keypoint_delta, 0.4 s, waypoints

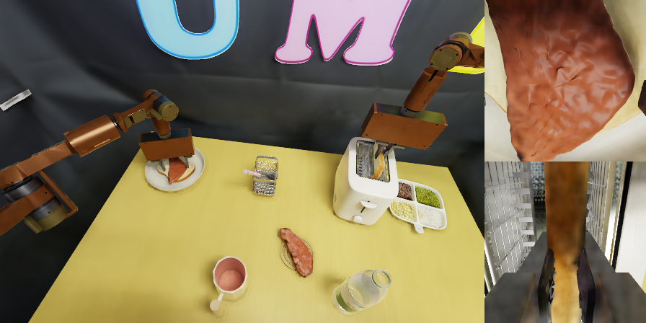R 396 497 446, 0 100 0, 95 0 -32, 8. L -245 642 527, -1 100 -1, 98 1 18, 75. Base. Head 0 50. Camera 686, -1 76 65, 100 1 0

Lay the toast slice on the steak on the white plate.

R494420500506501499496501502 L488420491502491515542507525 B500500500 E500499
